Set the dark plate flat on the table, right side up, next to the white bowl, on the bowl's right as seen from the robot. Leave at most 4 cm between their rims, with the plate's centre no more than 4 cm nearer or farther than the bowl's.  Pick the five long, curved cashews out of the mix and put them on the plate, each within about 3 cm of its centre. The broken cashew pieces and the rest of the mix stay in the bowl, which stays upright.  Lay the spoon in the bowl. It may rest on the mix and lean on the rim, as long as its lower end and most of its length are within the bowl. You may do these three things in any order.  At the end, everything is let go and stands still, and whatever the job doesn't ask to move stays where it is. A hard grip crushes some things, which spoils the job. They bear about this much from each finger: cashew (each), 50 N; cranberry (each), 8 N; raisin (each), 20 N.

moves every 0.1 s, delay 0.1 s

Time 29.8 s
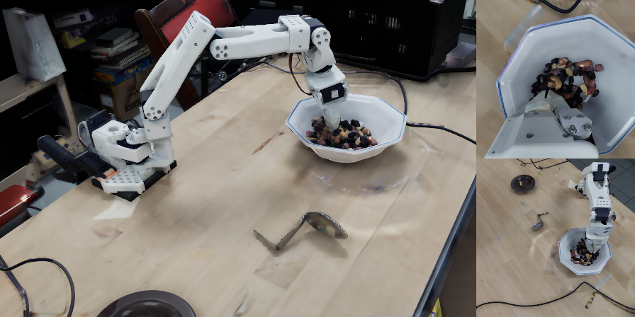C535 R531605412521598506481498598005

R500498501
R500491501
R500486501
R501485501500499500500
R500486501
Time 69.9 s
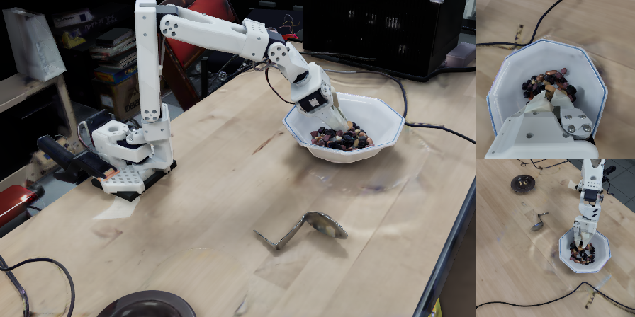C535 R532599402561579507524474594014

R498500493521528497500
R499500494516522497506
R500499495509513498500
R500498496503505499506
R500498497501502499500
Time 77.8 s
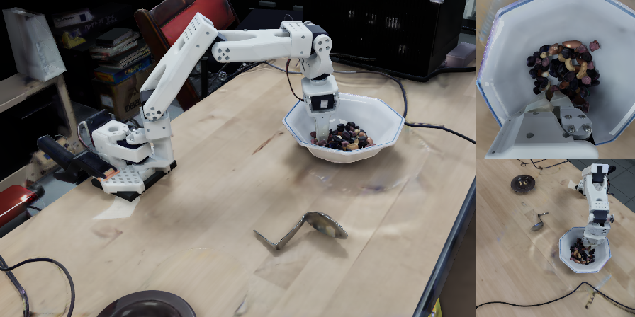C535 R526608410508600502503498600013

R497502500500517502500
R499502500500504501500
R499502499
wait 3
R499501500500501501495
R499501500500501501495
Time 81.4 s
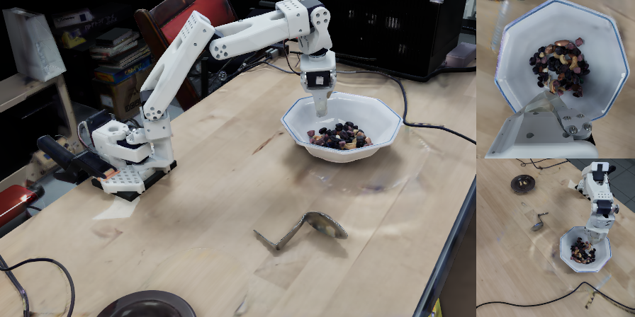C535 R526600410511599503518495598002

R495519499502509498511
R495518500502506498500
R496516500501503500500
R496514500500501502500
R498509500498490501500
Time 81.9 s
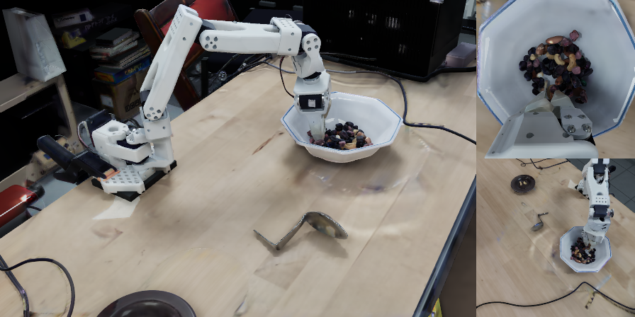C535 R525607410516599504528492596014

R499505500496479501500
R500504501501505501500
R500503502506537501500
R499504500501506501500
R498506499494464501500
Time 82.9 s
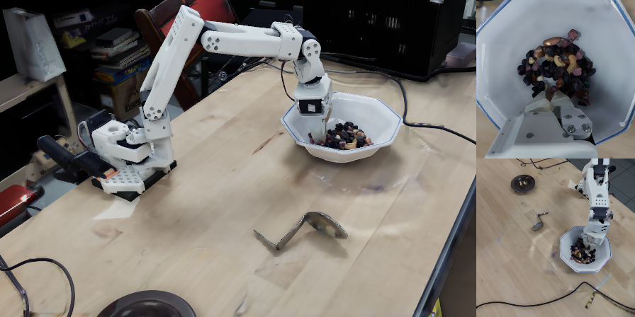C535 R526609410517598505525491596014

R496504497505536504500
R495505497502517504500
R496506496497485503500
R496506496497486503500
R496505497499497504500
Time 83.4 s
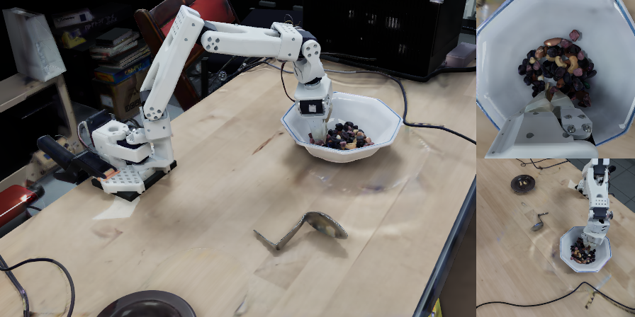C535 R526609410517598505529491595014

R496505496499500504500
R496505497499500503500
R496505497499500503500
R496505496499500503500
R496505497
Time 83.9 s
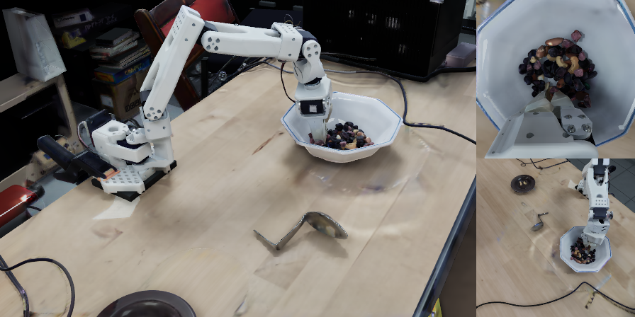C535 R526609410517598504528491595014

R497504497
R497504498
R498503498
R498503498
R498502499
R499502499
R499502499
R499501499
R499501499
hold
R499501499500500501495
R499501499500500501495
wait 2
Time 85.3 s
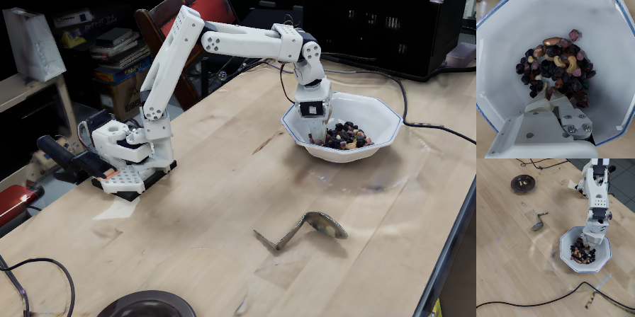C535 R525610409516599504528491595011

hold
hold
R500500501500500500495
R500500501500500500495
R500500500500500500495
R500500500500500500506
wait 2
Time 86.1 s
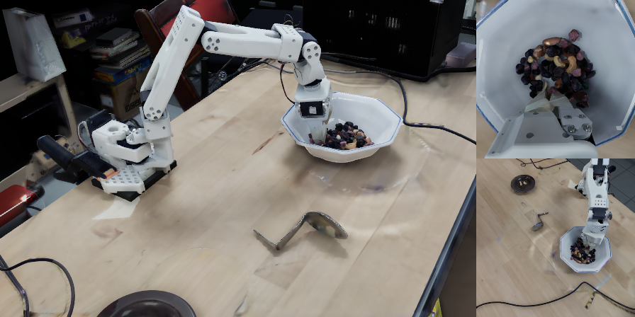C535 R525610409516599504528491595011

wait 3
R503497501500500499500
R506494502500500498500
R506487502501500497500
R506480502501500496500
R506473502501500495500
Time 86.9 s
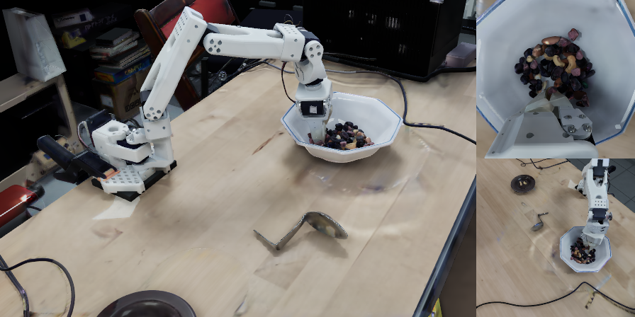C535 R525609409512599503529493595011

R508466503502500493500
R510468503502500492500
R510474504502499491500
R509480504502499491500
R509484504502499491500
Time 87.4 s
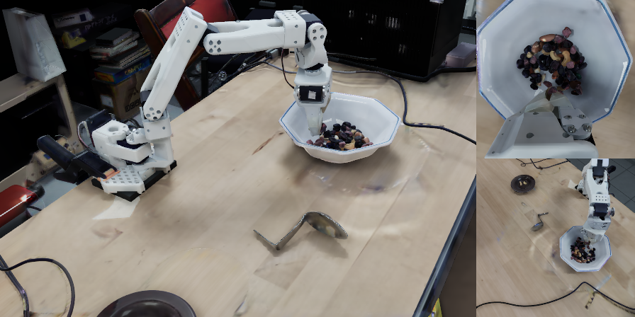C535 R523604408507600502530496595011

R510484504502499491500
R509485504502499491500
R509485504502499491500
R509486504502500492500
R506490503501499494500
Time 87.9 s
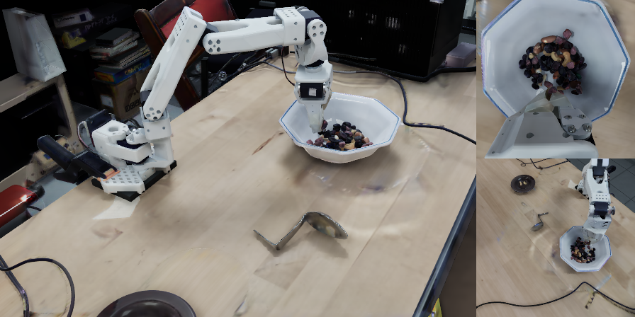C535 R524602408509600502530495595011

R504493503501499496500
R502496502
R501498501
hold
hold
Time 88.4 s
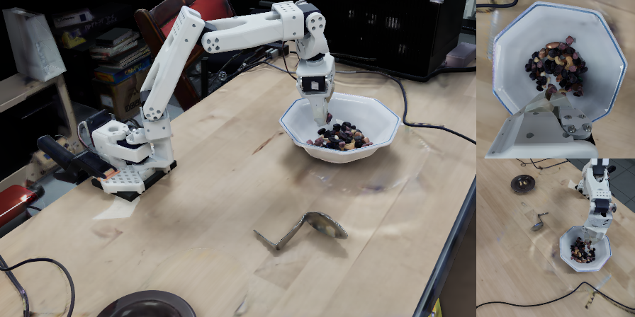C535 R525600409514599503529493595011

hold
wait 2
R501500502497480498500
R501501503494461496500
R501500504493452495500
R500501505491449496500
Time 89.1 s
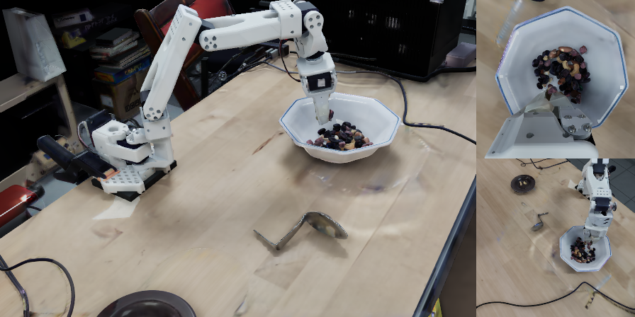C535 R526599409516599504491497600011

R501500505491449496500
R501501504490449496500
R501501504490449495500
R501500504490450495500
R501501504489450495500
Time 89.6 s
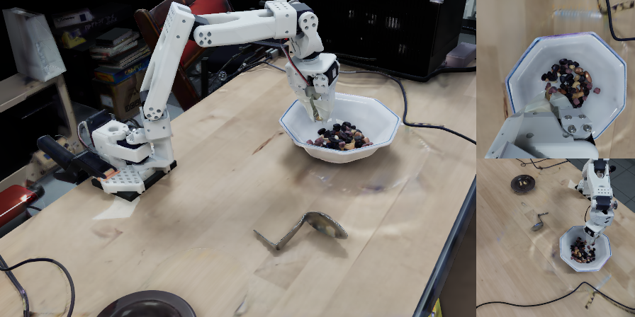C535 R527599411520598505413515548011

R501501504489449495500
R501500505488449494500
R501500505488450493500
R502501502488452491500
R503502500487453490500
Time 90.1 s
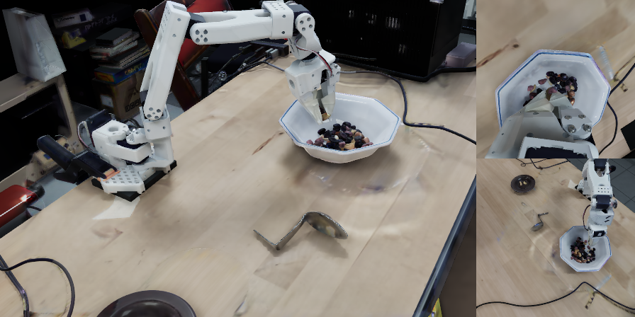C535 R528599412526596506416526453011

R503501500486454486500
R503501501485454483500
R503503501484458477500
R504504500483463472500
R503505502483468467500
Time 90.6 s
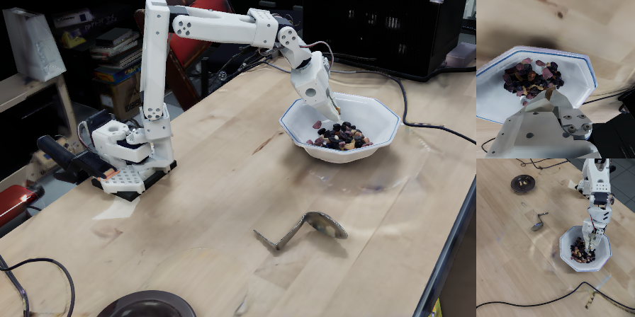C535 R531599413552585512492519402011

R503505504482472463500
R499507502485481472500
R497508501488489482500
R498507501494494492500
R497507500
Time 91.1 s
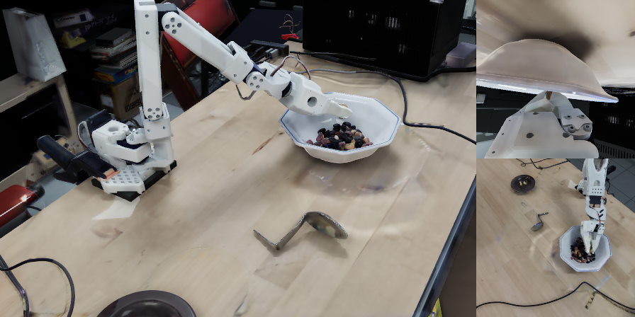C535 R534599414583552519530486406011

R498504501
R498504501
R498503501
R498503501
R498502501
R498502501
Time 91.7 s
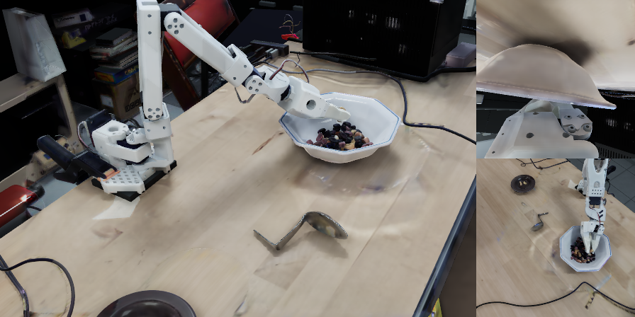C535 R533600414583553519531486406011

hold
hold
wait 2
R496483491505506503500
R492466482510513506500
R484471469520525510500
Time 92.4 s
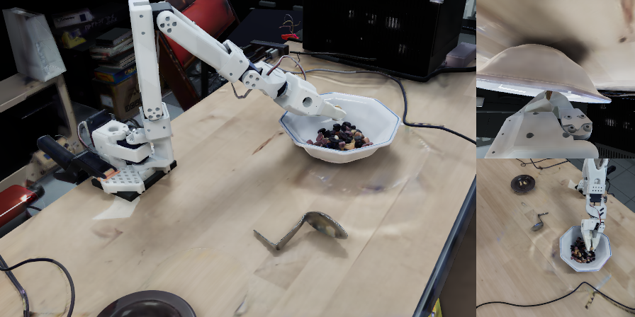C535 R531597413581556518528490405011

R475486457526535514500
R470498454526539515500
R470501455525541513500
R469503454524543511500
R469502455522544509500
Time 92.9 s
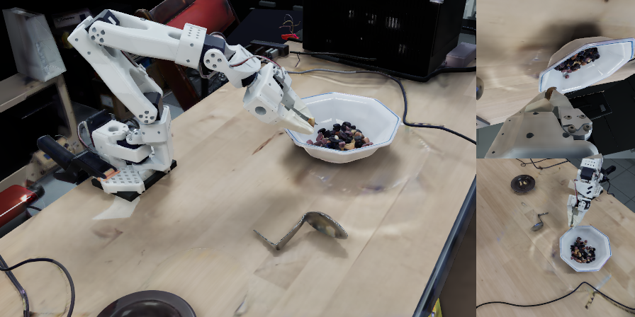C535 R518591392571570496463532413011

R470501455520545507500
R472499455519546505500
R471500456518547504500
R471500457517547504500
R470501458517548503500
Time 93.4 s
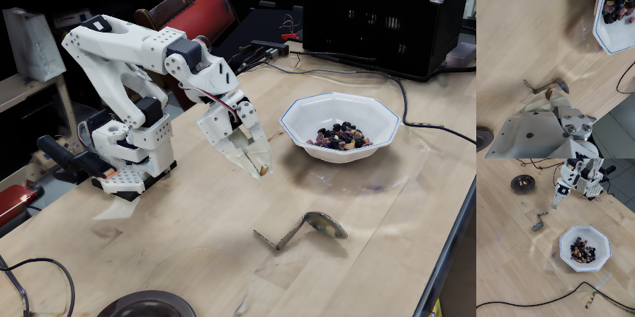C535 R502593370547584473412544483011

R470501458516548501500
R470500458515548500500
R470500458515549499500
R471500458514549498500
R471500459514548497500
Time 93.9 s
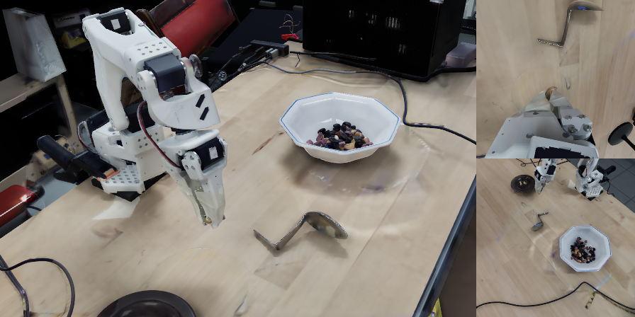C535 R487594349519594471435534568010

R470501459513549496500
R470502459512549496500
R475514465508540497500
R481525471504532497500
R488524482503520498500
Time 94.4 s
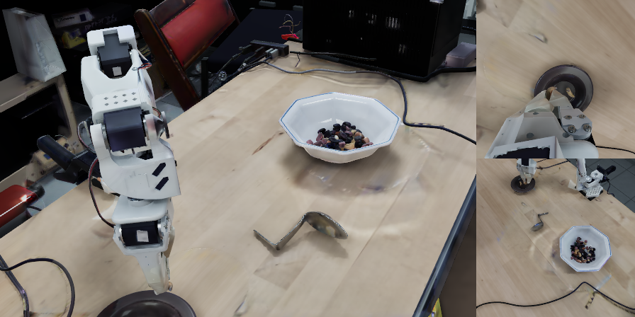C535 R474600330505599484506516599010

R492517489500511499500
R496508494499506499500
R496502497500504500500
R497499498
R497498498
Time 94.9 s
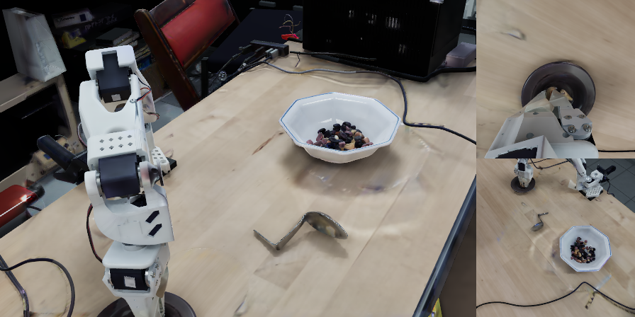C535 R473607327504599485519514597010

R497498499
R497498498
R499499499
hold
hold
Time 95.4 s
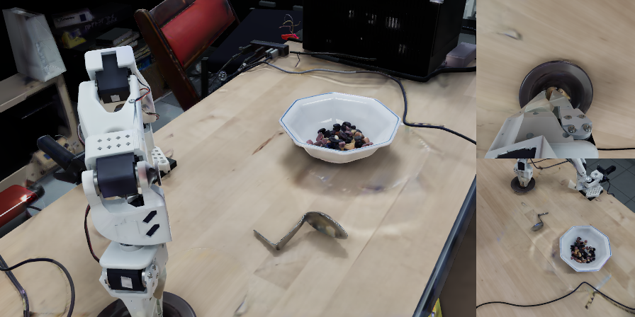C535 R472606326504599484520515597010

hold
R499500500500500500514
R500500500500500500511
R500499500500500500508
hold
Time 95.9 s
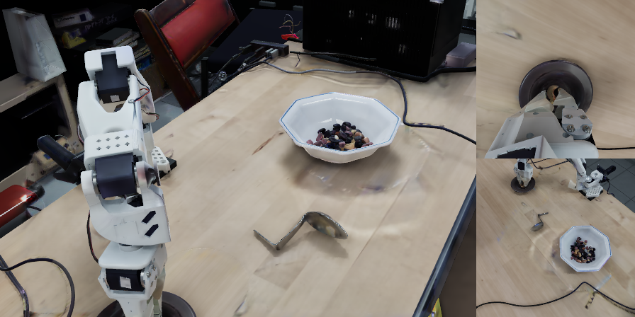C535 R472606326504599484521515597021

hold
hold
R507483507500499499500
R514467515
R529471528498498497500
R539486542499499495500
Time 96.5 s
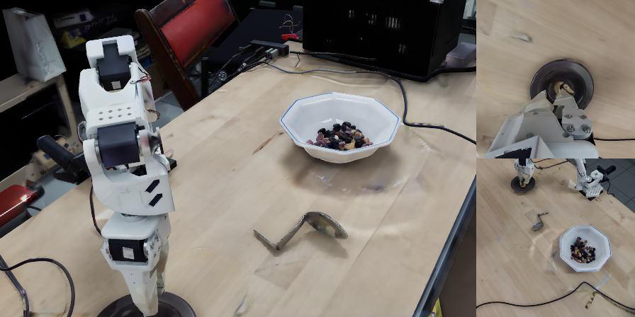C535 R475598331505599485523514596021

R543496551502499495495
R544498552502499494495
R545498553502499493495
R545497553503499492500
R544497553504498493500
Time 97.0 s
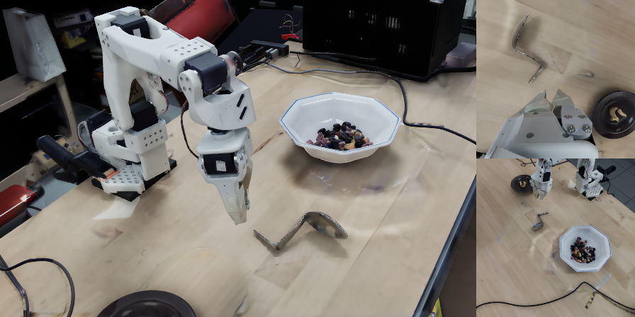C535 R497595356515598488526508596016

R544497553505498494500
R544497552506498495500
R545497553506498495500
R544497552506499496500
R543497552506499496500
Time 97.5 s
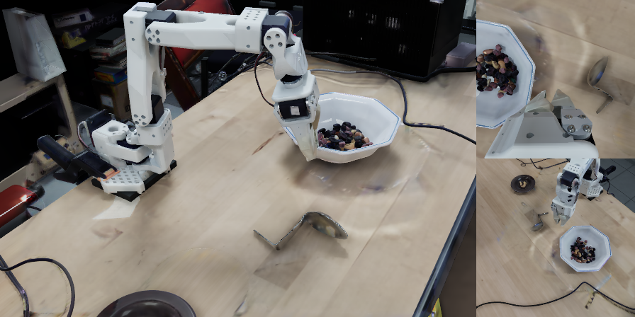C535 R520594383524597497528496596016

R535507543504499497500
R528518534503498498500
R516522520
R508519512
R504510505
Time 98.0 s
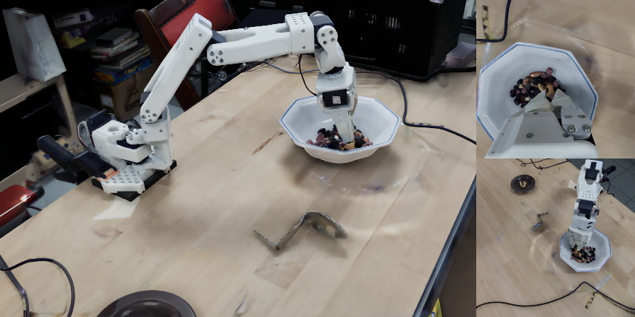C535 R534601399527596502527490596016

R500505504
R500501503
R500501503
R500501503
R500501502
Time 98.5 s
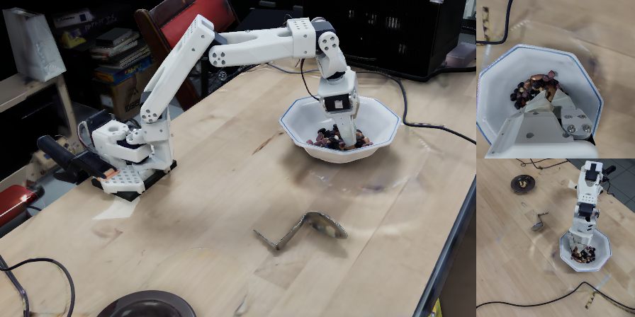C535 R535602400527596503527490596016

hold
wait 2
R499503501
R497506502
R494504503501500500500
R492500504
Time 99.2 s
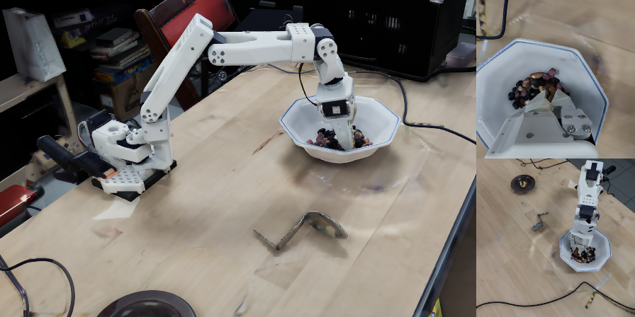C535 R534605400526596503527490596016

R490500503
R490500503
R496500499
R502501496
R505499494499500501500
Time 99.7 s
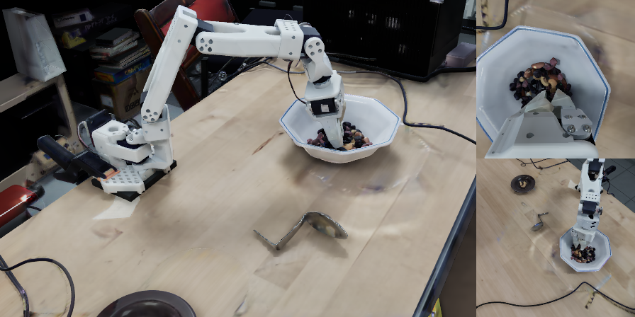C535 R531604402527596503527489596016

R504499495
R504499495
R505499493
R504499494
R502499496
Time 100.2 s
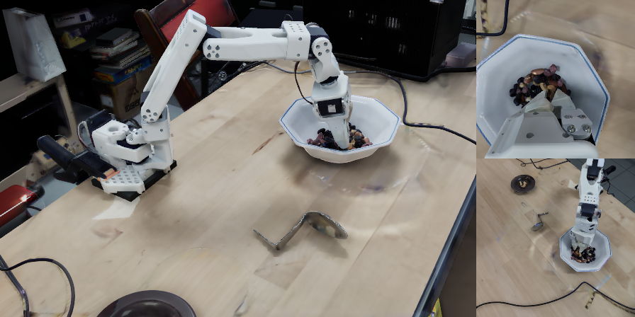C535 R533604401527596503527490596016

R500499497
R500499497
R500500497
R500500497
R500500497
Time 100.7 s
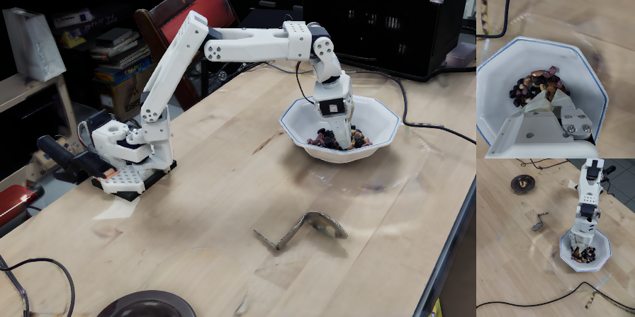C535 R533604400527596503527490596016

hold
hold
hold
hold
R494495503501500498500
R488489507501500496500
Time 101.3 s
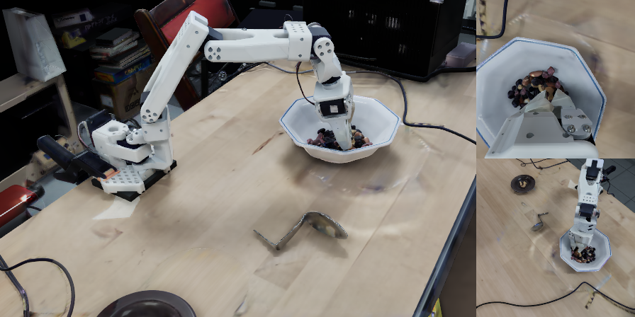C535 R532604400526596503527490596016

R487489508501500496500
R488493507501500498500
R493497505
R498499504
R500499503
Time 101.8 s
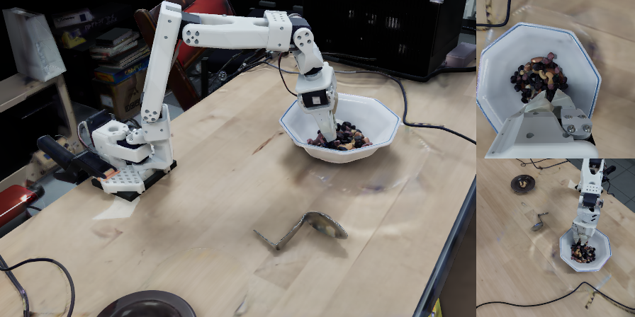C535 R528601401529596503526489596016

R500499503
R501499503
R500499504
R500499502
hold
hold
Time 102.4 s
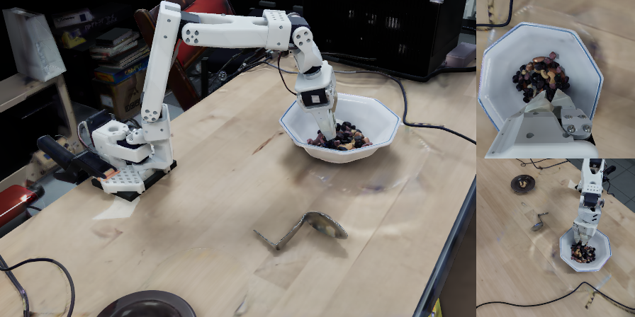C535 R528600401529595504526488596016

hold
R506502498499498503495
R509504496497496506495
R510505494497496506500
R509503495498496504500
R505502495499498503500
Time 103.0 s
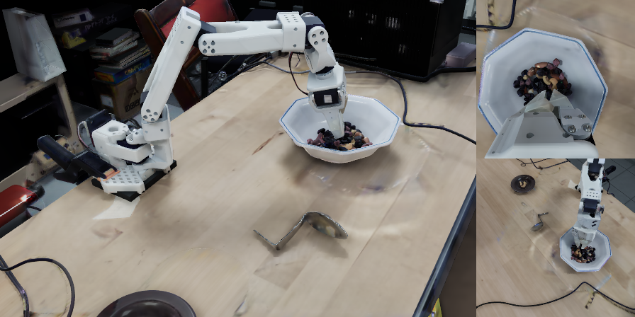C535 R531601402524597503523491597011

R503503495
R503506495
R503507496
R504506496499499500500
R502504496
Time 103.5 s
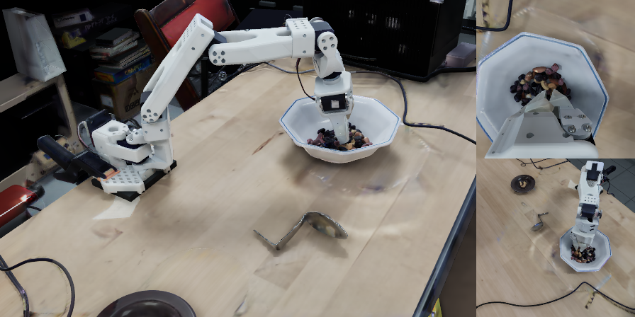C535 R532604401522598503522493597011

R502502496
R501501496
R501501496
R501501496
R501500497
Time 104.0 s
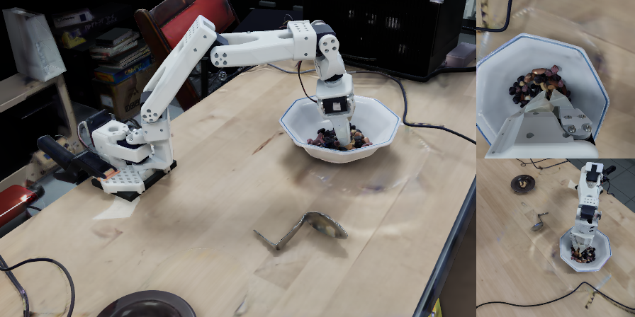C535 R533604401522598502521493597011

R500501498
hold
hold
hold
hold
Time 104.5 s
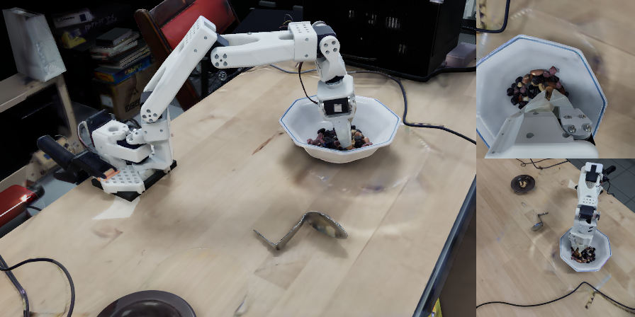C535 R533604400522597502521493597011

R499504499
R499507497
R498506498497488501500
R500503499494477500500
R498503500502510501500
R496503500511545501500
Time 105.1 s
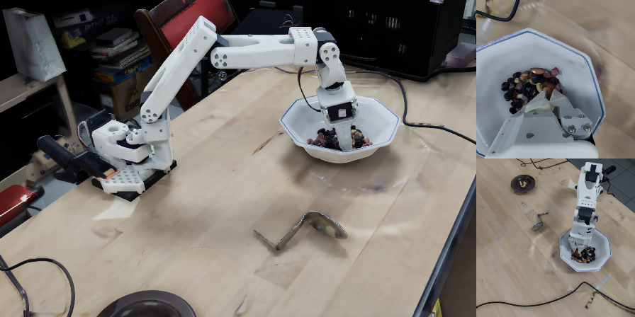C535 R533606399522597502509496600011

R498503500502507500500
R499504500490460501500
R498503500498494501500
R496504501510541502500
R498504500502508501500
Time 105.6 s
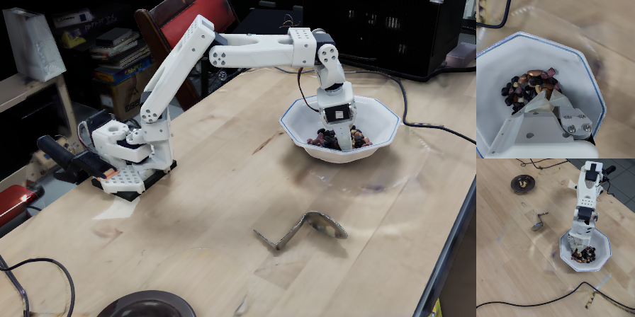C535 R533606399524597502534489593011

R500503500490460501500
R498504501495482502500
R495506501504518503500
R495506501504517503500
R496505500501504503500
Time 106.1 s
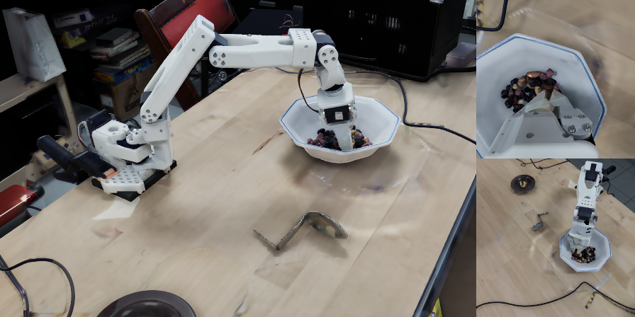C535 R534607399524597502519493598011

R496504500500501503500
R496504501500501503500
R496505501
R497505500
R497504500
R497504501
R498503501
R498503501
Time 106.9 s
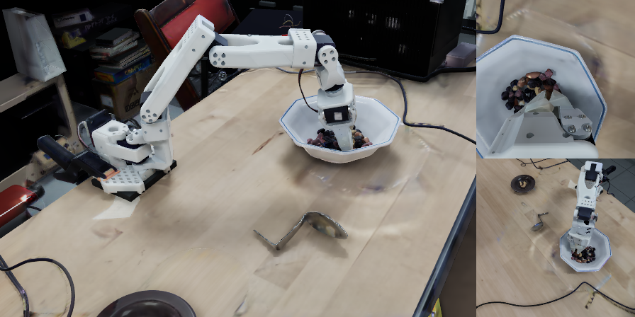C535 R534607399524597502521493598011

R498502500
R498502500
R498502500
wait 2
R501498500
R503495499500499500500
R503489499500498499500
R503482500500498497500
R498480506499490493500
